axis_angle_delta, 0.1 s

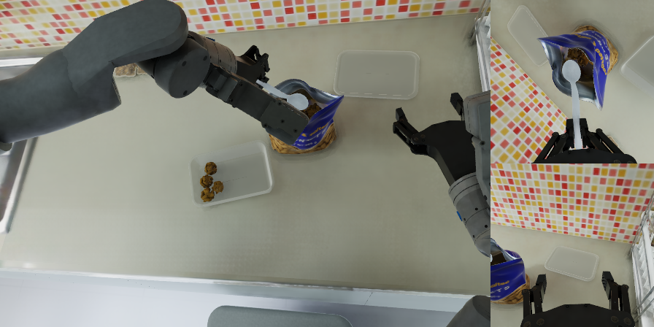R 469 -328 215, 93 25 -27, 26 -96 3, 72. L 510 -80 243, 43 -20 -88, -66 60 -45, 8. Camera 147 -205 778, 38 23 -90, 9 -97 -21

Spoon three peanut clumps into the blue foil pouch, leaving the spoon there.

left position: -0.3 -0.4 -0.1; rotation: 0.63 -0.68 -0.38 6.2; gripper: 0.0
